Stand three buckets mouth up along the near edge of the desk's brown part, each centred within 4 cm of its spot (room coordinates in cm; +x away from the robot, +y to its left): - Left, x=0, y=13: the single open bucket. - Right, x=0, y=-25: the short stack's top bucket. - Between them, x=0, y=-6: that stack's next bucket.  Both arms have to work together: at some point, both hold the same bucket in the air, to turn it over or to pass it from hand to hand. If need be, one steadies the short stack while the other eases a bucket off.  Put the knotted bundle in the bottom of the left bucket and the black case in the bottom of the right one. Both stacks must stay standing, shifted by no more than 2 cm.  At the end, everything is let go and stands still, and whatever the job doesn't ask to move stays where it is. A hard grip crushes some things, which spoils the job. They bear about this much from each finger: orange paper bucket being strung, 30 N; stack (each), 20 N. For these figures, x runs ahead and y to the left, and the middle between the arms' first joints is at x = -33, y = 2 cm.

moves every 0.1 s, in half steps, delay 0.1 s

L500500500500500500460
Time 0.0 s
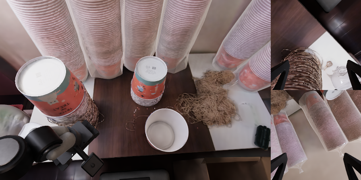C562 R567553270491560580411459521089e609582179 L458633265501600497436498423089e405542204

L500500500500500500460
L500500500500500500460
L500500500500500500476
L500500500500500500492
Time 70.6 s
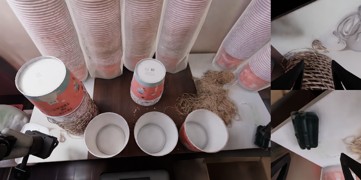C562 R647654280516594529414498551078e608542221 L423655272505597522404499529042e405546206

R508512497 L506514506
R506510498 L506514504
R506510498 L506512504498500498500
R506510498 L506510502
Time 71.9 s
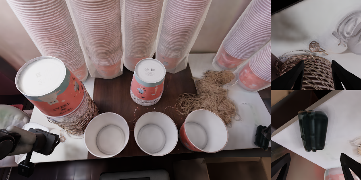C562 R651656280516594529414499551078e608546224 L422658275506598521404499528042e406550209

hold
R500506500498500498500 L506512500
R500510498 L510524503498498500500
R502524498 L514548507
R504532498 L511556511
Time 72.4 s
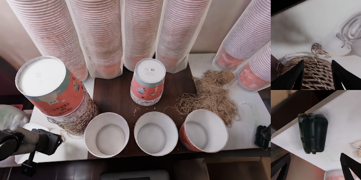C562 R650658279516595528414500551078e608547224 L423662275506598520404500528042e406553210

R504528498 L510546507
R502528502500498500500 L508530507
R504528504 L501518510
R500530502 L499516510
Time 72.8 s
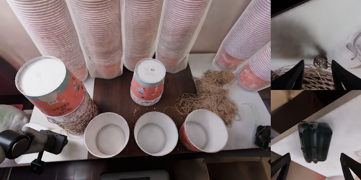C562 R651664279517595528414500551078e607552226 L425670276506598519404501528042e407559213

R498526500 L500516506
R500518504 L502512506
R502508504 L502506504
R502508504 L500502506
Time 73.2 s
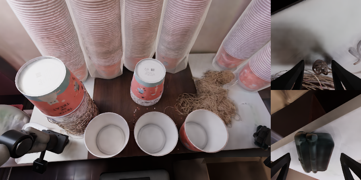C562 R651669278516595527414500550078e606556228 L425673277506598519404501527042e408561214

R504508504 L498502504
R502508504e506510494 L498502504
R502508504e506510494
R504512494 L500502504
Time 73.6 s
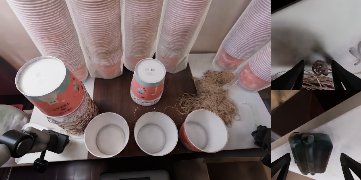C562 R650670281516594530413499550078e606558228 L425673277506598520404500527042e408562214

R505514486 L500502504
R507506492496502498466 L500502504500500500475
R502502500498502498466 L500502504500500500475
R502500500500500498479 L500502502502500502487
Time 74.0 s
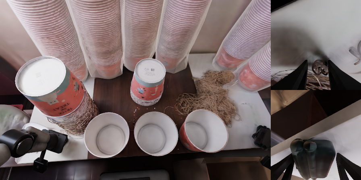C562 R651672279516595528414500550060e607560228 L425673277506598520404501527027e408562214

R502498500500500500491
R506496502500502500491
R504498502500500500491
L500502500500500500506
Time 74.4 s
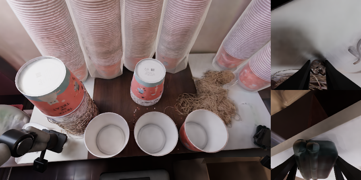C562 R651672279517595527414501550054e607560228 L425673277506598520404500527023e408562214

hold
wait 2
R498486502 L500488498
R496472502 L500474494
R482444503498502502490 L505448488
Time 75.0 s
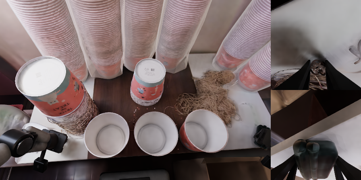C562 R650671279516595527413500550054e607558228 L426672277507598520404501528023e408561214

R474424500492502501490 L499426486498500504500
R453412509490502505490 L509420489496502506500
R439412512487502507490 L521424489493502508500
R425414511487500509490 L533430486492504505500
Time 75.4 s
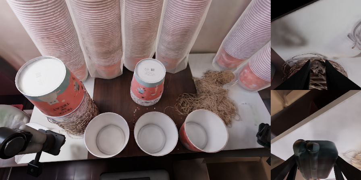C562 R642658278513597520413501550054e608545223 L429660274505598516404500529023e406552211

R425418507485500509490 L535432486492504505500
R427418505483502509490 L531432488492504505500
R427418507483502509490 L535434486492504505500
R421422507485500511490 L535434486492504505500
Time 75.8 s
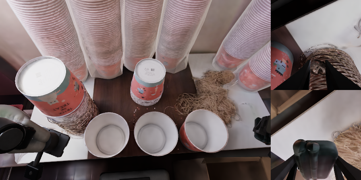C562 R626642280506600508414501550054e608534219 L437647270503600509405500532023e407545210

R422424505485500509490 L537434486492504505500
R426444503487500507490 L536448494491506507500
R430462503489498507490 L540462501489508507500
R434474498489498507490 L542474499488508505500
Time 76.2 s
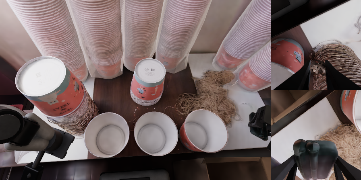C562 R611628281499600498414500551054e606529217 L445636267499600502406498535023e408541212

R430484495487498507490 L540484505485508507500
R426488497490500505490 L544488509483508509500
R422492495490498505490 L551490513483510509500
R422494495490498505490 L555490514483512509500
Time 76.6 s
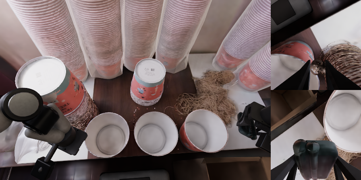C562 R597625280494599490414500551054e605527218 L453633267493599489408498539023e414542222

R426492499490500505490 L553492516481512509500
R426492497490500505490 L551492513481512509500
R454496497494500504490 L533492512492508505500
R462496495496498502490e502506502 L527492510494506506500
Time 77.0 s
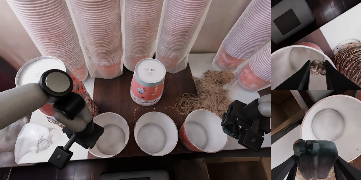C562 R583624280490598484414500551054e604527221 L463633269487596477411499545023e424542235

R462496495494500502490 L522494505489504507500
R456498495494502506490 L527494510490506505500
R466500494494500504490 L528492508494508504500
R470500494 L516496505494506506500
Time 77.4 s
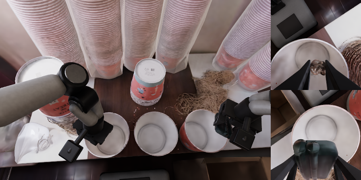C562 R577623279488597481414499551054e604528222 L468632270483594471412499548023e431542241

R476500494496500500490 L510496503494504504500
R480500495 L510496507
R484498497496500502490 L508496505498502502500e523484510
R484498497 L504496502e525484510
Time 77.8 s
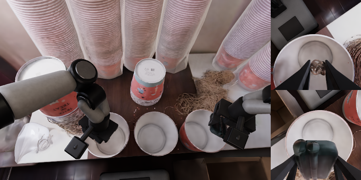C562 R572623279487597479414499551054e603528223 L471632270481593467413500550023e436541245

R486500495 L506494506500502504500
R488500495 L506494506500502504500
R486498497 L506496502498502502500
R486498497496500500490 L506496502
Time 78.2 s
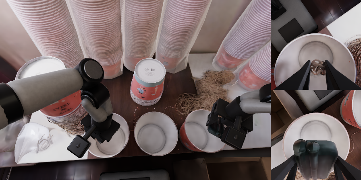C562 R570623279486597478414499551054e603528223 L472632271479592466414499551023e440539246

R492498495 L502496502
R496500498 L498496502
L498496502
L496496502
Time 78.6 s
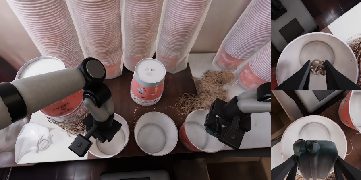C562 R569623279486596477414500550054e603528224 L473632271479592466414499552023e441540247

R498500496 L498496502
hold
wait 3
R500514498 L500512498498500502500
R498528494 L500526496
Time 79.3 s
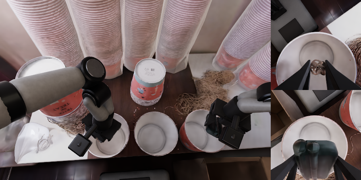C562 R569623279487596477414500551054e603529224 L472632271479592466414499551023e441540247

R496552494 L502548496
R499572490500498502490 L500566494
R497566492 L502560496
R500566494 L502560496
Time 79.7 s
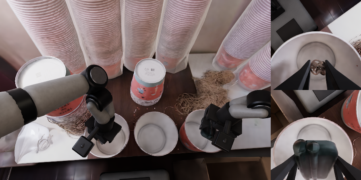C562 R568633277486596476413500550054e602533227 L472640271478591465414499552023e441546248

R500570500 L504566500
R500572498 L504572496e512552507
R498546498 L505548492e514530507
R498536502 L506536496
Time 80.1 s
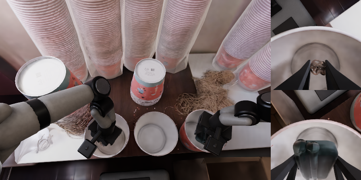C562 R568647275486596475413501550054e602540232 L472654270477591465414498552023e442556249

R499538508 L504536502
R500542504 L506540498
R498536498 L506536494
R498528504 L506528498
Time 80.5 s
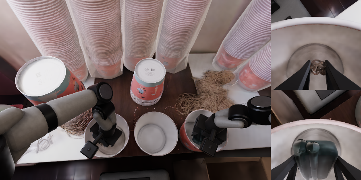C562 R568653276486596475413501550054e601544234 L472659271477591466415498552023e443560250

R500520506 L504520498
R500516506 L504516496e514502505
R500514504 L504514498e516498505
R500514504 L504512504
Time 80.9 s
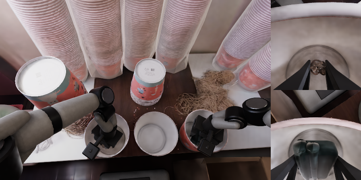C562 R568657276486596475414500550054e600546236 L472663269478591464414499552023e445563250

R500512504 L503508508
R500512504 L502510504
R502512504 L504510502
R502510504 L504512500e514500505
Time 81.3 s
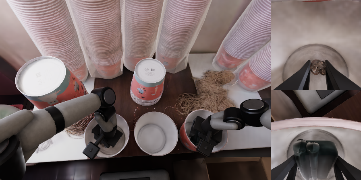C562 R568659276486596475413500550054e600548236 L472664271477591466415498552023e446563250

R500506504502500502514 L506508500498498498514e512496505
R500502504502500502512 L502502502500500500512
R500502504502500502509 L502498506502500500507
hold
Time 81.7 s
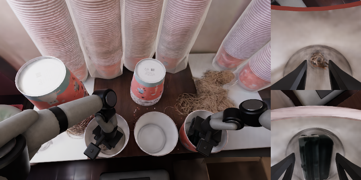C562 R568660276486596476414500550064e600548236 L472666270478591464414499551033e447563251

hold
hold
hold
hold
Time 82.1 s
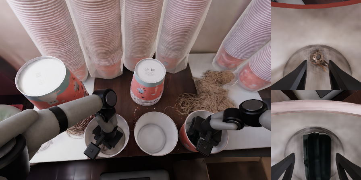C562 R568660277485596477414499551064e600548236 L472666270478591464414499551033e447563251

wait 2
R500486500 L500486502
R500472500 L500474502
R500442498 L500444502
R502418498 L494422500
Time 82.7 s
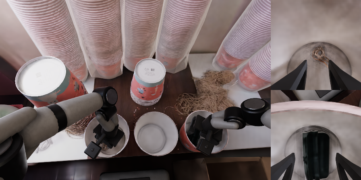C562 R568657277485596477414498550064e600546235 L474662270479591465414500552033e447559251

R504402500 L492404503
R506396500 L492396505
R504400498 L492400503
R504408498 L492406503
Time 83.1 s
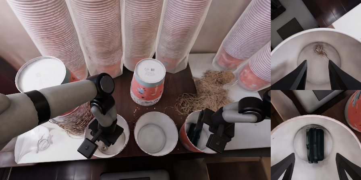C562 R568638278485596477413498550064e602536229 L474643270479591465414500551033e446545249

R502434496 L492434499
R500456496 L494458500
R500480494 L494482496e508478495
R501494492 L494496494e506488498
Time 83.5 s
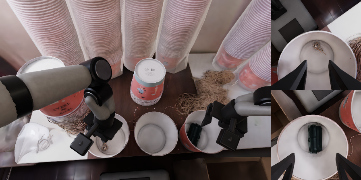C562 R568626278485596478414498550064e603529224 L473631271478591465414499551033e446535247

R500498494
R500498494 L504500498
R500498494
R500498494
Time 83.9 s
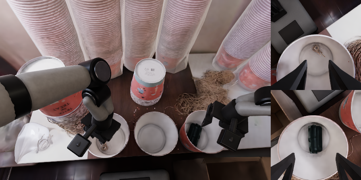C562 R569626278485596478414498550064e603529224 L472630271478591465414499551033e446534247

R498500494
hold
hold
hold
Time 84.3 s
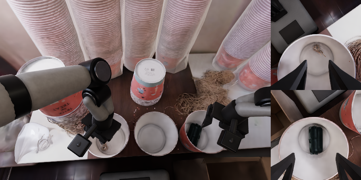C562 R568625277485596477413499550064e603529224 L472630270478591465414499551033e446534247

hold
hold
hold
hold
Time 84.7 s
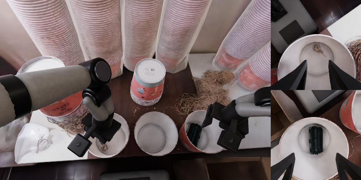C562 R568625277485596477413499550064e603529224 L472630270478591465414499551033e446534247

hold
hold
hold
hold
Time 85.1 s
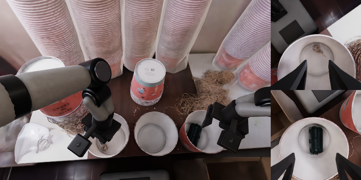C562 R568625277485596477413499550064e603529224 L472630270478591465414499551033e446534247

hold
hold
hold
hold
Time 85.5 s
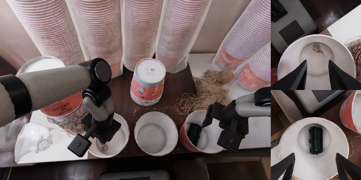C562 R568625277485596477413499550064e603529224 L472630270478591465414499551033e446534247

done
